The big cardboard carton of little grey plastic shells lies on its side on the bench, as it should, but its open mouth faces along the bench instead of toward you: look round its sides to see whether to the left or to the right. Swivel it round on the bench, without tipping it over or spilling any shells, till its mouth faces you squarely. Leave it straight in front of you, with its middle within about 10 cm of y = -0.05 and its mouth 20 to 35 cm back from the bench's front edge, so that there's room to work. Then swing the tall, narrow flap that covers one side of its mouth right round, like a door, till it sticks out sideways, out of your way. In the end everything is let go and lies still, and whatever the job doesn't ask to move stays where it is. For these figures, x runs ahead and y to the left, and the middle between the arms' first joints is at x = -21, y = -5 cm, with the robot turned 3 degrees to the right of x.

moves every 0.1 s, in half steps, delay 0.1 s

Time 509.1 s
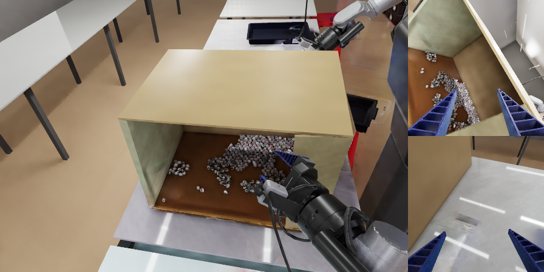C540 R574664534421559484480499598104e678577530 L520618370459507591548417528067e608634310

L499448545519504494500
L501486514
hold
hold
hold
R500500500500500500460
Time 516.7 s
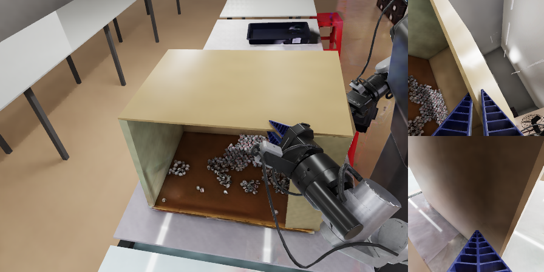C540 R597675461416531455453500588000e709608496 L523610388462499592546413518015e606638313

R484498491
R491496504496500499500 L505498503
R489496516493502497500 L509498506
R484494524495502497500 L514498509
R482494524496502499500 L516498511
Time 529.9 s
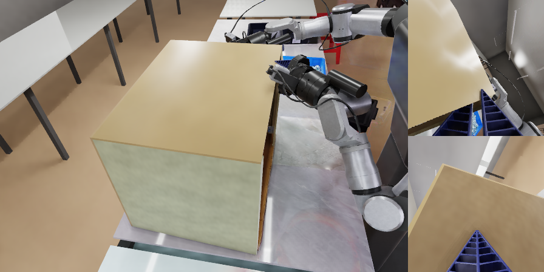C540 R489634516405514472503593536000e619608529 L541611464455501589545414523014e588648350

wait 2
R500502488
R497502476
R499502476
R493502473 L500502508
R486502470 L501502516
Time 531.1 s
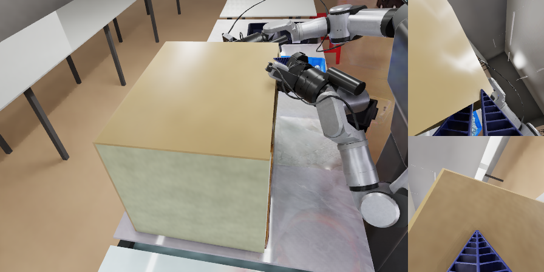C540 R484634515404514475504593536000e615608527 L540609466454499589545414523014e587648353

R490502469500494500500 L501508514
R491502467498492500500 L500510512e489492498
R496500472498492500500 L502510508e489492494
R500498478498494500500 L501510504
R502496479498494500500 L501512504
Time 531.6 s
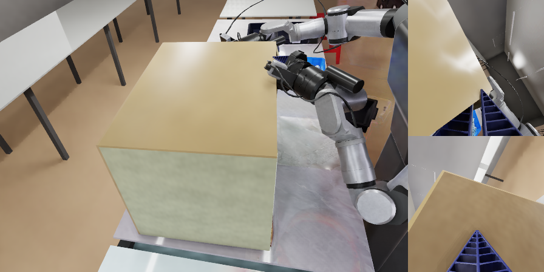C540 R482634515404514475504593537000e613608526 L540609468455499589545414522013e586647354

R502494481498494500500 L500512502
R501492484 L500512502
R501492485 L498510500
R502490487 L498512500
R500490490 L498512500
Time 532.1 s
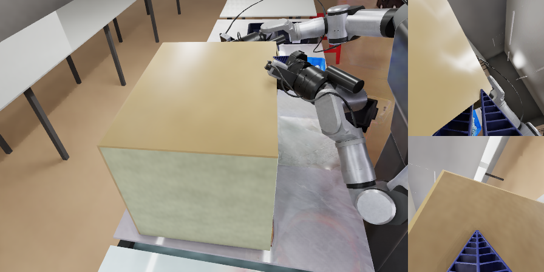C540 R483634515405514473504593536000e613608526 L540609468455499589545414522013e586647353

R500490492 L498510500e494494491
R501490494 L498510500e494494491
R501492496 L496508499
R499492496 L496508499
R500492498 L496508499
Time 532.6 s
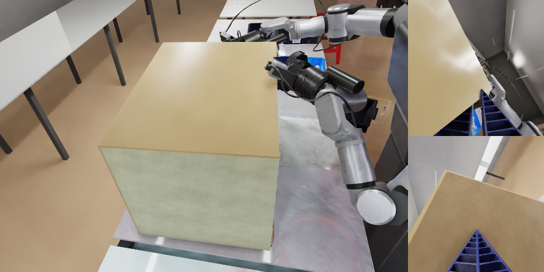C540 R483633515405514472503593536000e613607526 L540610468455499589545414522013e585647353

R500492500 L496508499
R500496502 L496506499
L495506497
L495506497
L496506499
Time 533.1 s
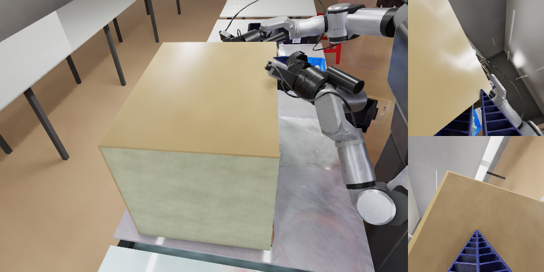C540 R483632515405514472503593536000e615605527 L541610468455499589545414522013e585647353

L498506498
L496506499
L496506499
L496506499
L496506499
R526472527 L496506499
R550446557 L496506499
R560434578502502500540 L496506499
R560438567500500500540 L496506499
R558438568500500500540 L495506497
R559438570500500500540 L495506497
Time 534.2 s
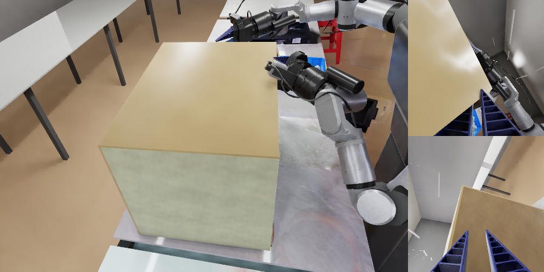C540 R498616531405514471503593536044e625596534 L541610468455499589545414522013e585647353

R559436572500500500540 L496506499
R560438574500502500540 L496506499
R558436574500502500528 L495506497
R558436574500502500513 L495506497
R534460546 L496506499
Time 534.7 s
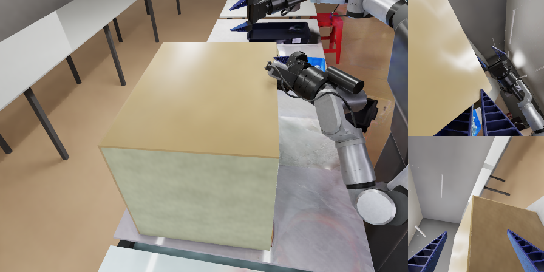C540 R513600549405514471503593536102e632588536 L541610468455499589545414522013e585647353

R509486516 L498504498
L496506499
L496506499
L496504499
L496504499
L496506499
L498506498
L496504499500498500540
L496504499500498500540
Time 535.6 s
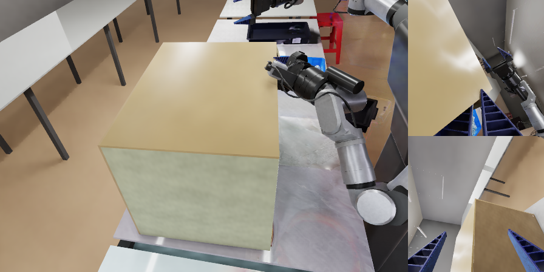C540 R514598551405514472503593536102e633586536 L541610468455500589546414523022e585647353

L497502496500498498540
L500502498500498498540
L502500500502500500534
L502500500502500500519
L500502500500500498505
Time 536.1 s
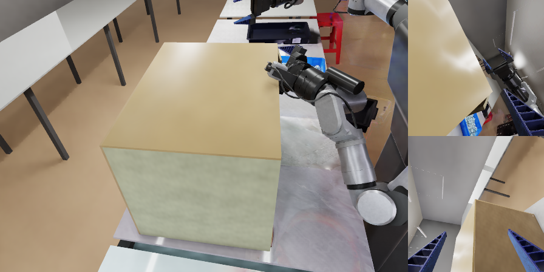C540 R514598551405514472503593536102e633586536 L540610468454499589545413522090e586647353

hold
hold
hold
L510498508500502500500
L518496517500504500500
L524494520500506500500
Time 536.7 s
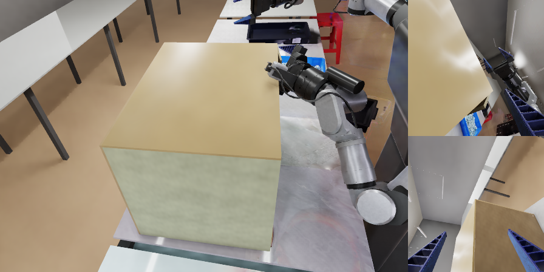C540 R514598551405514472503593536102e633586536 L542610470455500589545413522090e586647354

L522494520
L522494520500506500500
L524494520500506502500e489492506
L522496518500506502500
L515498511
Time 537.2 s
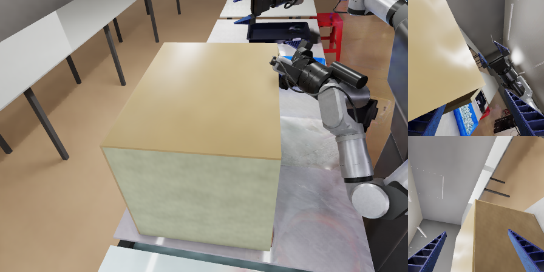C540 R514598551405514472503593536102e633586536 L548609474460499592546413520090e584647357

L514500507
L522502510498504500500
L531500512500508498500e494496499
L531500510500508500500
L531500510500506502500
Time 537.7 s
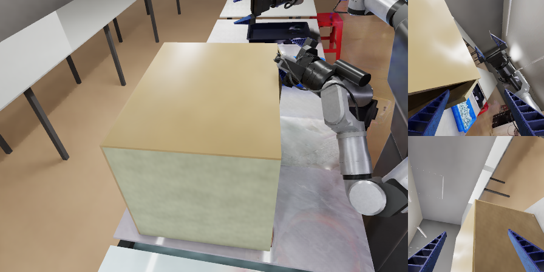C540 R514598551405514472503593536102e633586536 L553609477464500593547413518090e584646357

L531500510500506500500
L531500510500508500500
L518500507
L516498511
L520500516500504500500
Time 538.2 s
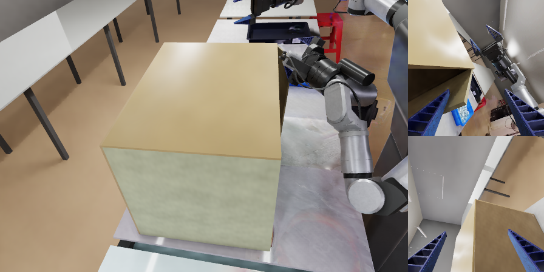C540 R514598551405514472503593536102e633586536 L558609479467500594548414516090e584646359

L527500521500506500500e485490507
L522500520500506500500e483488507
L522502520
L522502520498504500500
L525502522500506500500e490492512
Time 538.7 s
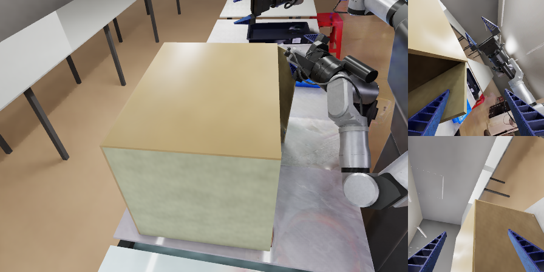C540 R514598551405514472503593536102e633586536 L564609484471500596548414514090e582645362

L513502512
L507504515498502500500
L509502523498502500500
L512500528500504500500
L512502528e485486517
